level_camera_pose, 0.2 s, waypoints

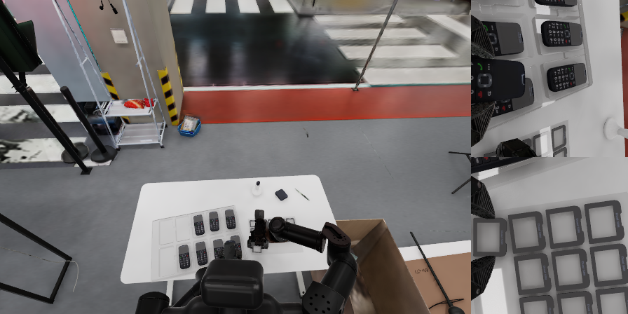R 127 1266 436, 3 100 2, 100 -3 -8, 48. L -17 1217 405, 1 70 71, 100 -1 -1, 54. Camera 1279, 1 76 65, 100 -1 0
R532817359503600502600497492048 L496804351501570571600499499054

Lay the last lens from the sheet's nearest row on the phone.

R532813360502600502600498492040 L496804351501570571600499499030
